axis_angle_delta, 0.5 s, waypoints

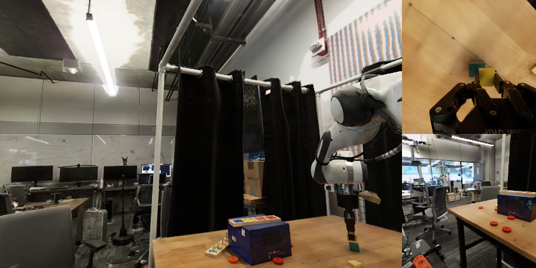R 477 -397 59, 2 -2 -100, -51 86 -2, 27. Camera -66 501 370, 90 -40 15, -40 -92 -3

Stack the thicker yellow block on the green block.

position: 0.7 -1.3 -0.9; rotation: 0.36 0.93 0.05 1.3; gripper: 0.0
